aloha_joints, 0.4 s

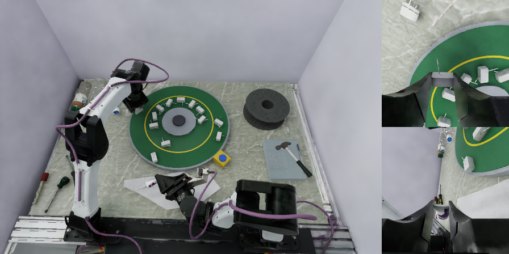R joints 80 102 25 69 48 75, 169 71 115, 84 53 -9, 12 -35 -93, 26. L joints -16 130 119 -62 -24 -55, 488 216 103, 38 32 -87, 68 -73 2, 38. Camera -104 -44 867, 54 2 -84, 3 -100 0
[-0.271, 2.262, 2.073, -1.077, -0.426, -0.959, 0.43, 1.404, 1.783, 0.438, 1.204, 0.838, 1.314, 0.30]

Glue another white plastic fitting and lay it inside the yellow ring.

[-0.288, 1.998, 1.748, -1.070, -0.309, -0.724, 0.00, 1.404, 1.783, 0.438, 1.204, 0.838, 1.314, 0.23]
